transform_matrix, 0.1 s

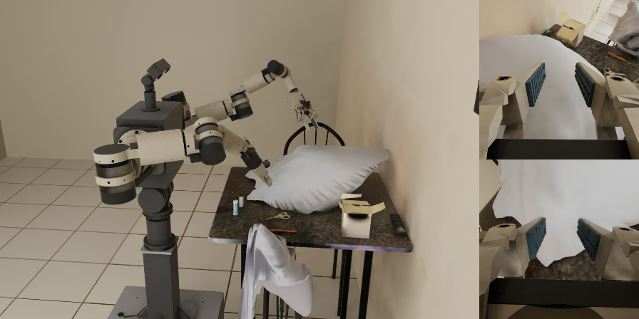R 440 125 109, 28 63 -72, 64 -68 -35, 37. L 630 296 303, 42 -64 -65, -84 -55 0, 36. Camera 514 -1715 876, -10 93 -34, 99 10 0
right matrix: 0.715 0.643 0.275 0.440 0.369 -0.681 0.633 0.125 0.595 -0.351 -0.723 0.109; gripper: 0.037
left matrix: 0.352 -0.838 0.417 0.630 -0.542 -0.546 -0.639 0.296 0.763 -0.001 -0.646 0.303; gripper: 0.036

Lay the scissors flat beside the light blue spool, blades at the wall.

right matrix: 0.746 0.604 0.279 0.450 0.420 -0.753 0.507 0.092 0.516 -0.261 -0.815 0.069; gripper: 0.038
left matrix: 0.351 -0.839 0.417 0.630 -0.543 -0.545 -0.639 0.296 0.762 -0.002 -0.647 0.303; gripper: 0.037
